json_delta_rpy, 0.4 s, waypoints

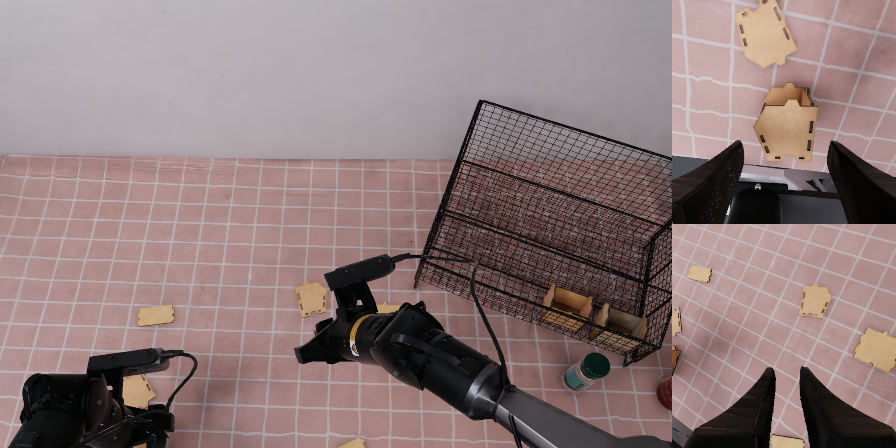R 268 12 152, 30 37 -88, 41 -88 -23, 20. L 141 281 83, -5 -1 -100, 14 -99 0, 67. Camera 18 8 939, 47 0 -88, 0 -100 1

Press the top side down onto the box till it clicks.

{"right": {"position": {"x": -0.5, "y": -4.6, "z": 4.7}, "rotation": {"roll": -0.3, "pitch": -0.3, "yaw": 0.0}}, "left": {"position": {"x": 5.7, "y": 1.7, "z": 2.2}, "rotation": {"roll": 0.9, "pitch": -2.0, "yaw": -1.4}, "grip": 0.68}}
